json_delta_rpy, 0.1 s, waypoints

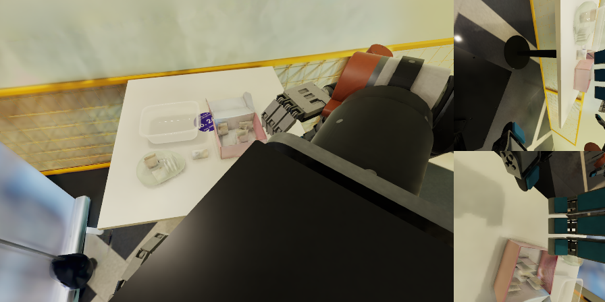R 219 -513 160, 7 17 -98, -81 -57 -15, 27, tips -99 -65 136, -95 -106 132, -69 -121 128, -43 -135 124. L 213 1 73, -7 -47 -88, 78 -57 25, 143, tips -105 37 147, -156 203 128, -126 220 127, -95 236 126. Base. Head -52 53. Camera 104 -51 690, 38 -47 -80, -79 -62 -1

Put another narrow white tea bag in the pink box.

{"right": {"position": {"x": 0.2, "y": 0.2, "z": -0.3}, "rotation": {"roll": -0.3, "pitch": -0.2, "yaw": 0.1}, "thumb": {"thumb_x": 0.1, "thumb_y": 0.7, "thumb_z": 0.4}, "index": {"index_x": 0.2, "index_y": 0.3, "index_z": -0.2}, "middle": {"middle_x": 0.1, "middle_y": 0.2, "middle_z": -0.1}, "ring": {"ring_x": 0.1, "ring_y": 0.3, "ring_z": -0.2}}, "left": {"position": {"x": -0.8, "y": -0.2, "z": 0.0}, "rotation": {"roll": -0.2, "pitch": -0.2, "yaw": 0.0}, "thumb": {"thumb_x": -1.5, "thumb_y": -0.6, "thumb_z": 0.0}, "index": {"index_x": -0.5, "index_y": 0.7, "index_z": -0.5}, "ring": {"ring_x": -0.2, "ring_y": 0.3, "ring_z": -0.2}}, "base": {"forward": 0.5, "left": 0.1, "turn_left": 0.0}, "head": {"pan": 0.2, "tilt": -0.2}}
